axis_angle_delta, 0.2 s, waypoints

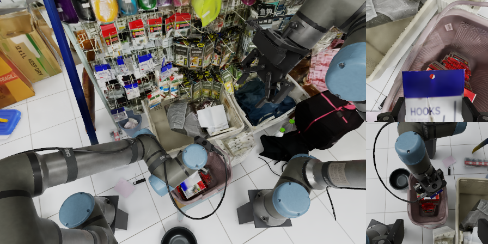R 232 -175 926, -16 41 -90, 93 37 0, 87. L 179 -43 508, 25 -7 -96, -58 -81 -9, 68. Camera -112 28 1367, 51 -3 -86, -4 -100 1

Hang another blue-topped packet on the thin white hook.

right position: 0.0 0.0 0.0; rotation: -0.70 0.22 -0.68 0.2; gripper: 8.7
left position: 0.0 1.0 3.2; rotation: -0.40 -0.56 0.72 5.8; gripper: 5.4
